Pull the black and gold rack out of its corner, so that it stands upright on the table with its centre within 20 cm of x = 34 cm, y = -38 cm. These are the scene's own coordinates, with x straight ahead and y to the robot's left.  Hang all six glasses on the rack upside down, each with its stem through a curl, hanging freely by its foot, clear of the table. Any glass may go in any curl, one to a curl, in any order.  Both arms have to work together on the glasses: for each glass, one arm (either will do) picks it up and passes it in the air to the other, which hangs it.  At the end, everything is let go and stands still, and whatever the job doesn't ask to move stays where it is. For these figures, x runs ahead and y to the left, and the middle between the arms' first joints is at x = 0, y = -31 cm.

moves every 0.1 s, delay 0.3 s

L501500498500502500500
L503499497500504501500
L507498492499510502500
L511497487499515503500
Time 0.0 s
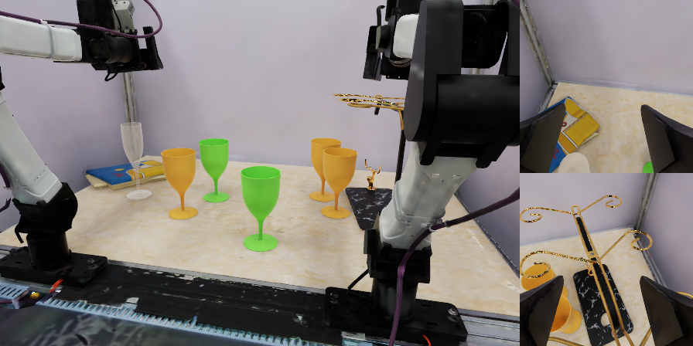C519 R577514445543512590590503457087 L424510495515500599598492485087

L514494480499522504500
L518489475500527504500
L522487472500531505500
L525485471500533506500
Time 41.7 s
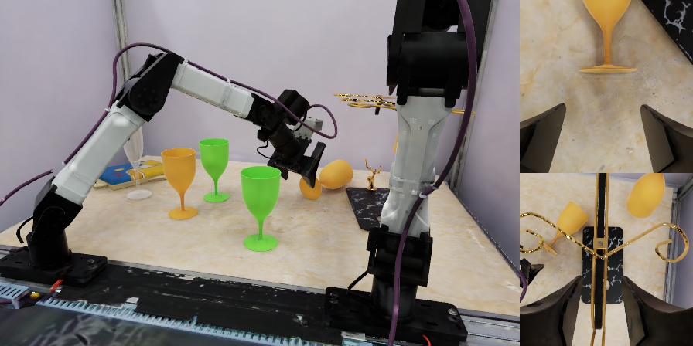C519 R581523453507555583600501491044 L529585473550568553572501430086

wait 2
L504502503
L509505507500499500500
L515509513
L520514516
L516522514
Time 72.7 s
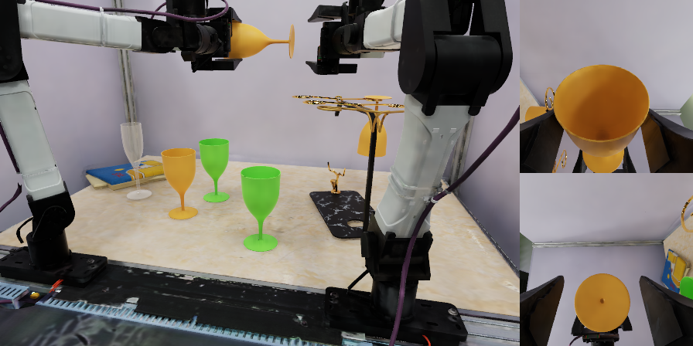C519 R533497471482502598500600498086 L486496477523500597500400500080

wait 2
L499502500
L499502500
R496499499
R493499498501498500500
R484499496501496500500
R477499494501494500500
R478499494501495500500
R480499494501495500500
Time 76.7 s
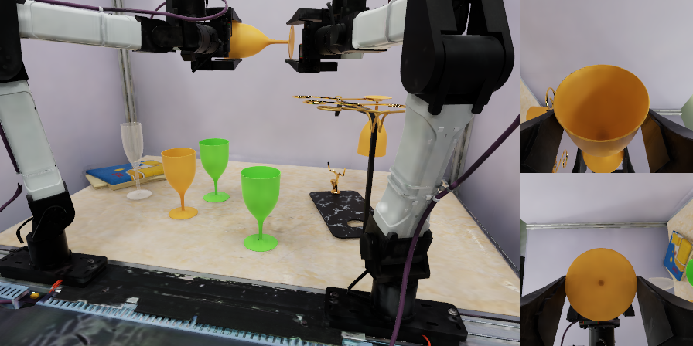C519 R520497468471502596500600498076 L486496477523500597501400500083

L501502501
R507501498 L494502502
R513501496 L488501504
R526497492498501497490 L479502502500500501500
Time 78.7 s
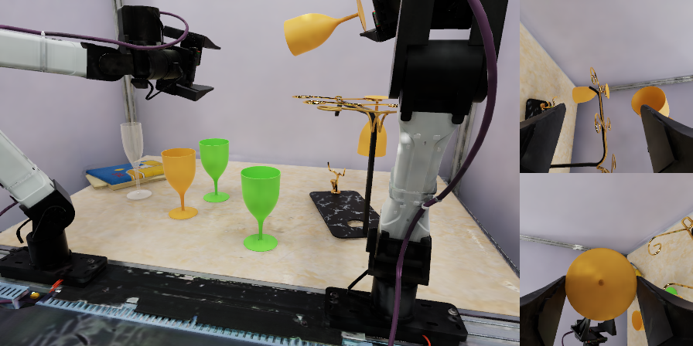C519 R558481455489508599536593497076 L473512459539502592524403492086

R538506488489503486490 L506520466509513512500
R532507490490503489490 L506514473508511509500
R530508489490502489490 L506514475508510509500
R530510488489502489490 L507516476508511511500
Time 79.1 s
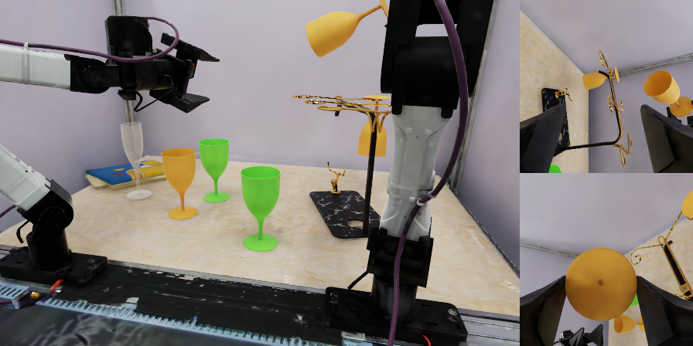C519 R568478451496511599549587493076 L472518450547502588532407484086

R539506486490503487490 L508522470508513513500
R531508489491503491490 L506516477507510510500
R529512489490502491490 L506518477507510512500
R530514488488502490490 L508521477507511514500
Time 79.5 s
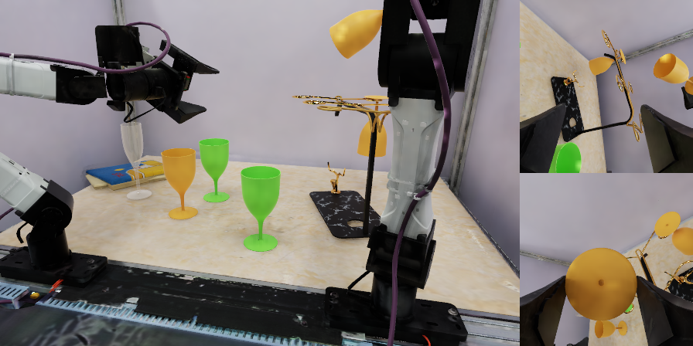C519 R579474448504513599560579487076 L472522443555502583539411476086

R536511487489503488490 L508524475507512515500
R542516486487504486490 L509528474508514517500
R541524486485504485490 L510530474509516519500
R533525488486502488490 L509525478508514516500
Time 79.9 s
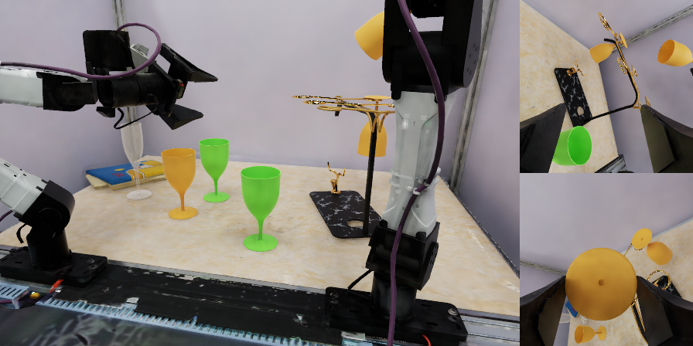C519 R590471444511515598569570482076 L472525436562501578543416467086

R532533489484503487490 L510525479508515518500
R531540489482503486490 L512525479509517519500
R524535491484502490490 L511521483508514516500
R523544493483504490490 L512520485508515516500
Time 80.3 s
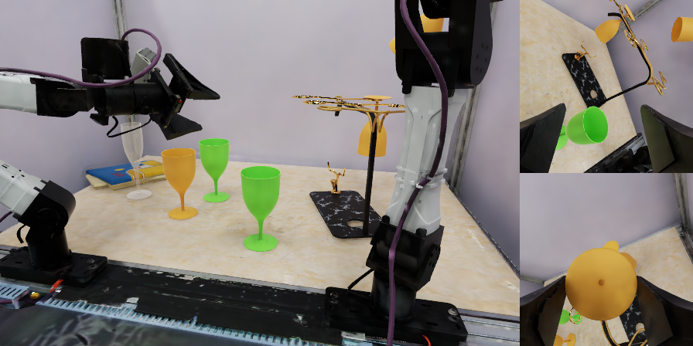C519 R602472440520519596579555473076 L473531429570507571550425457086

R521554496481504491490 L514518486508516516500
R519556497481505492490 L514516488507515515500
R511551497482504490490 L514512490507515514500
R503543498484503487490 L513505492508514512500
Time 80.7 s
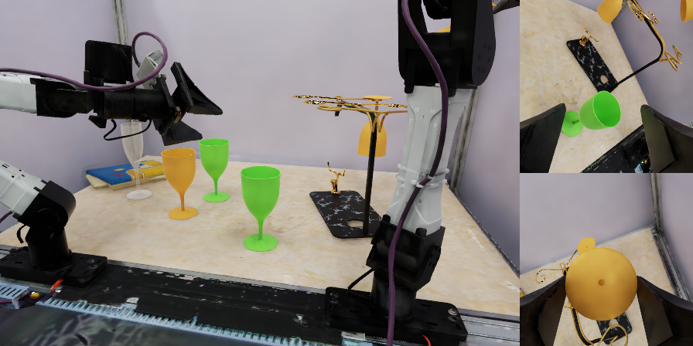C519 R608479439525526593585541466076 L475537425576514563556436447086

R497544498484502486490 L514500494509514510500
R497531497488502489490 L512496496507511507500
R495531498489504489490 L512498497507511507500
R492533501489505490490 L512498497507512508500
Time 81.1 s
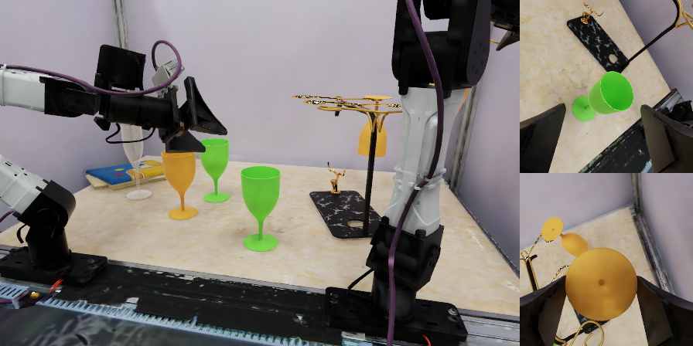C519 R612495439529539587585531457076 L477544422580524555558446439086

R485542503486505490490 L513498497508513509500
R488531501489504491490 L512497497507511507500
R486525501491506492490 L512498497507511507500
R481522500492508492490 L511499497507512508500
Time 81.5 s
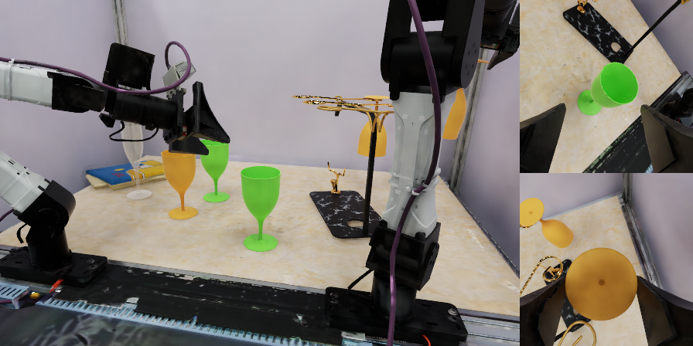C519 R608507440534547581587517454076 L480546421582531547557456430086

R471524502492508493490 L512499497508513509500
R475519501494507495490 L512495498507511506500
R477514499496509497490 L512497498507511506500
R477511499497511498490 L512500497507511508500
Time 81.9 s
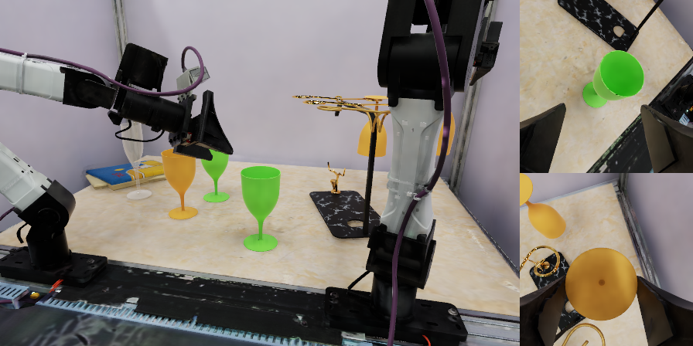C519 R600516443539550577587506452076 L482550420582539541554466423086

R470512500497511499490 L513500497508512509500
R473510500498509499490 L513498498507511506500
R480510497498510499490 L513500497507512507500
R487509495498511499490 L513500496507513507500
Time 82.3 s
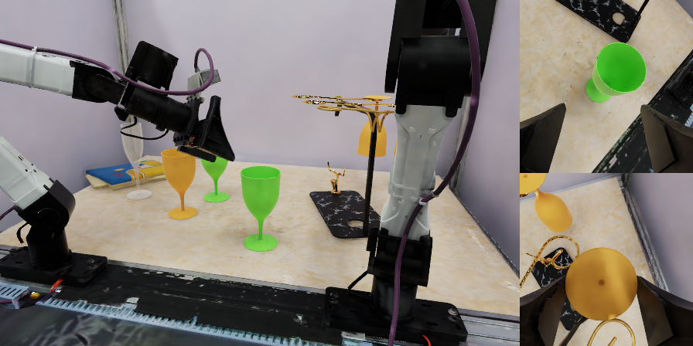C519 R589519445542551575587502450076 L483552419581546536550475417086

R487508495497510499490 L514500496507513508500
R488507496497508500490 L513498496506511506500
R496507494497507500490 L513500495506512507500
R502508492496506500490 L514501494506512507500
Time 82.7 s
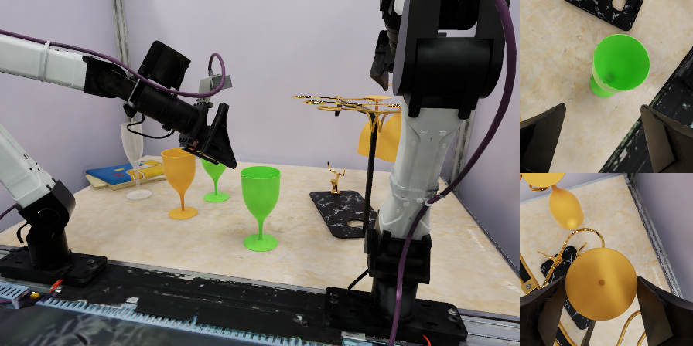C519 R580520448545549574585502447076 L485555419579553531545483412086

R504509492495505499490 L515501494506513507500
R503509492495504499490 L515501494506512506500
R502509493495503499490 L514501494506512506500
R502509493495503499490 L514500493505512506500
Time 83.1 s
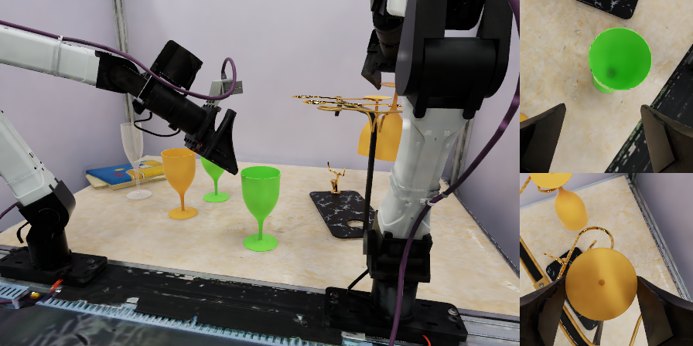C519 R577520448547548574583503445076 L486557418576559527540491409086

R501509493495502500490 L514500494505511505500
R501509494495502500490 L512498495504509502500
R500508495496501500490 L510496496503507500500
R500506497497500500490 L510494497502505498500
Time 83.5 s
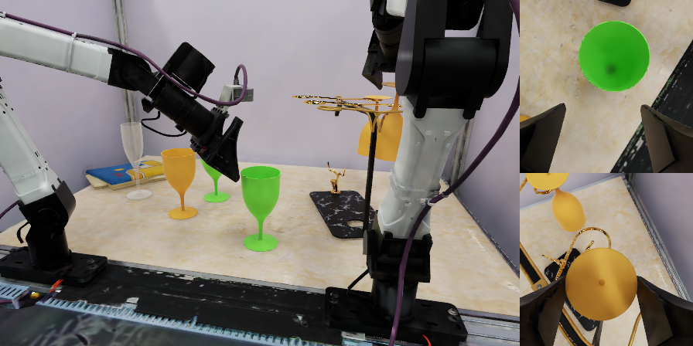C519 R578520448549548573582502443076 L488560417572565523532498405086

R499504499 L511493497501504497500
L511492497501504497500
L512492497501504497500
L510493497501503497500
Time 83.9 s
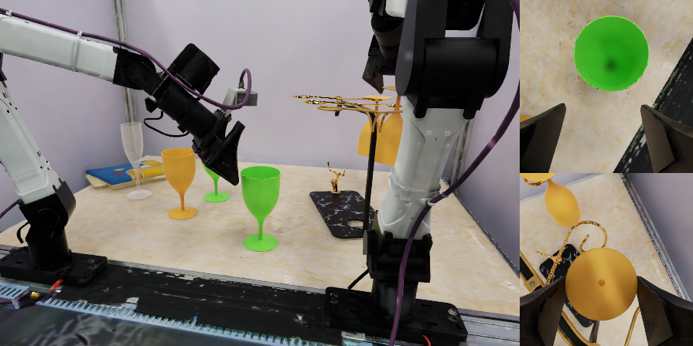C519 R578522446550550570581500442076 L488561417570568522529501404086

L508496498501502497500
L505497499
L504497501
L503498501
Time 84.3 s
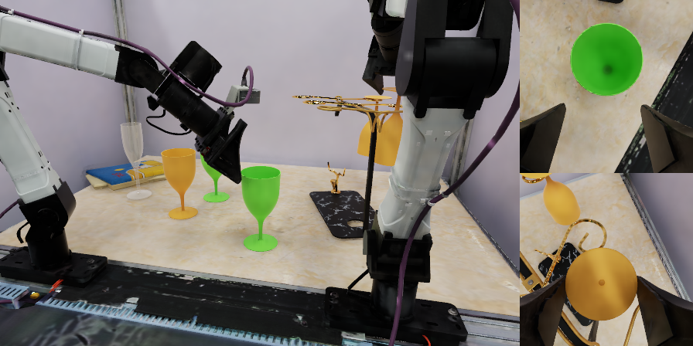C519 R578522446550551570581500442076 L490560416571567520527501404086

hold
hold
hold
L499502500
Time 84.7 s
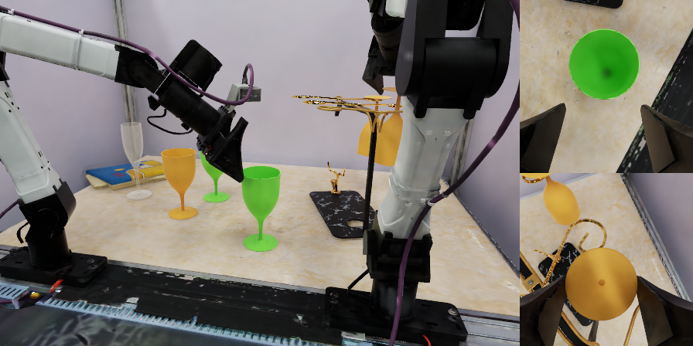C519 R578522446550551570581500442076 L491559416573565520526501403086

L498502500
L498502500
L498503500
L498503500
L498503500
R498499506 L501505501
R496499511 L505508502
R491499520 L513515504
R488496527 L521522506
R490491529503502499490 L524524507
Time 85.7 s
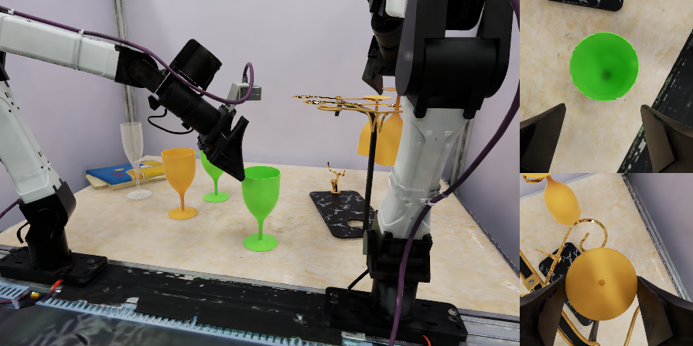C519 R578523446550552570582500442076 L491558416574564520526501403086

R495489527504504499490 L526523507
R502488522504505499490 L524517507
R507487520505505499490 L524513507
R511488518504504499490 L520509506
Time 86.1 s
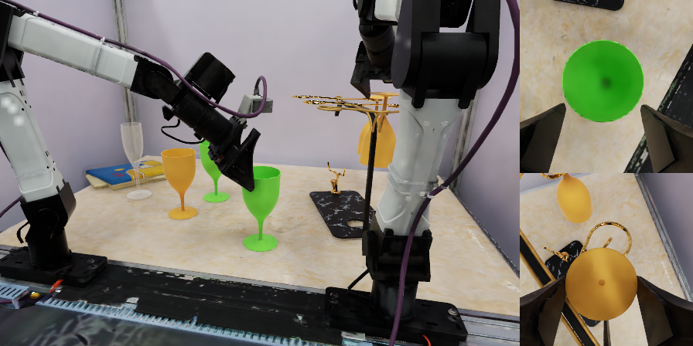C519 R573525454547554570584498446076 L497565417572567520526501403086

R514488517504504499490 L518505506
R518488516504504499490 L513499505
R521489515504503499490 L510495504
R525490512504503499490 L507493503500500497491
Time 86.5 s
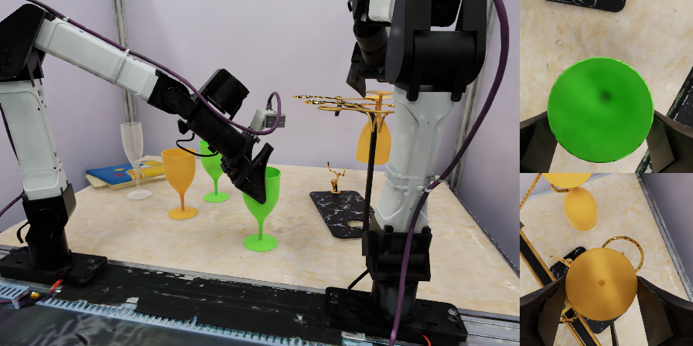C519 R573525460547554570583498445076 L502572419571567520526501403086

R525489511503502499490 L506493503500500498491
R524490509503501499490 L505494502500500499482
R523490507503500499490 L504494502500500499482
R518498504 L502489502500500499491
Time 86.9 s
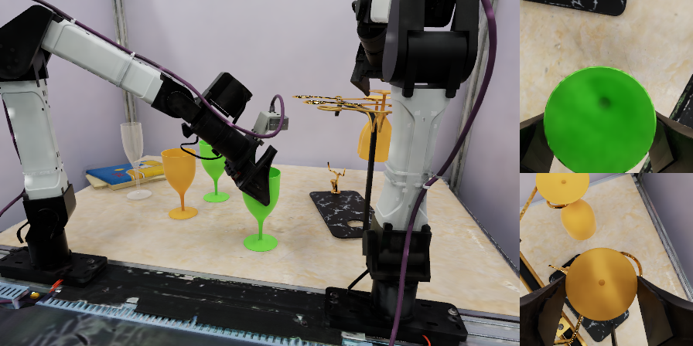C519 R576525464549553569582499443076 L503573419572567520526501403085

R513504503 L499486501500500500491
R508510503 L495475507498498498491
R506516501 L489466512496496496490
R506510499 L486466513495496495490
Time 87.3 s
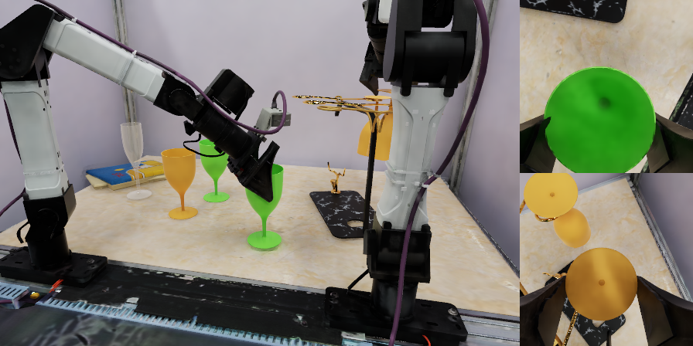C519 R582525466549553569582500442076 L505570419573565520526501403080

R507503498503501499490 L481462519493493492490
R505500497504501499490 L480462520491492490490
R504501496503501500490 L479463522489491489490
R503500495 L479462524488491488490
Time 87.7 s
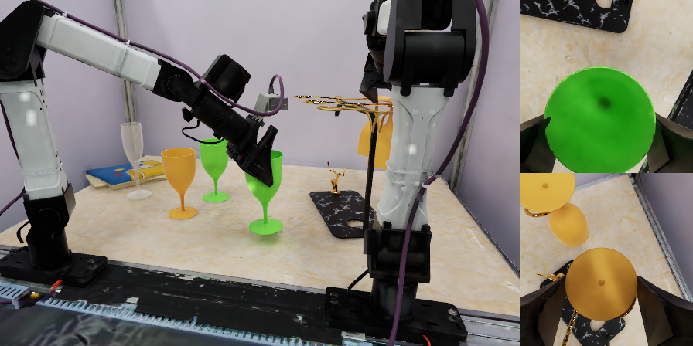C519 R583531467549553569582498443076 L505563423575562521528498404080

R503500495 L480460522488491487490
R503500495 L481460520488492487490
R503500495500501501514 L481460520487492486490
R503500494500501501512 L482459520487492486490
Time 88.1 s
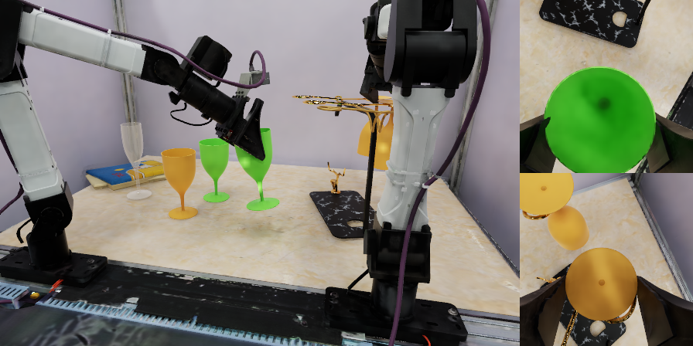C519 R584532467550551570582499443076 L500552432580556524537488408080

R503500494500501501511 L483464517487492487490
R503498495 L484463516487492486490
R502495496 L484462516486491484490
R501495497 L486468512488493486490
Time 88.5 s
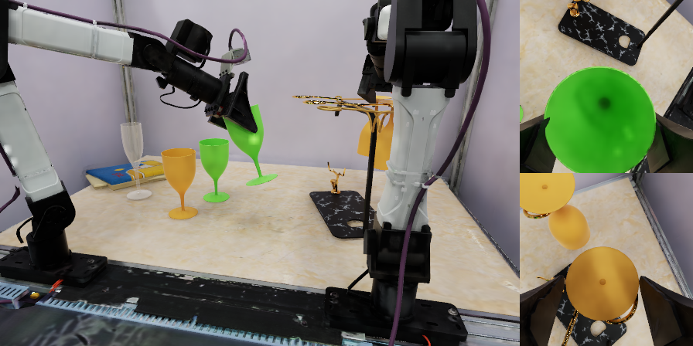C519 R583533467549552570582499443086 L495541442584547528543474414080

R500491497 L487466514487491484490
R499487497 L488463514487491482490
R496474496 L489461517487489480490
R494458496501500501500 L490459519488488478490
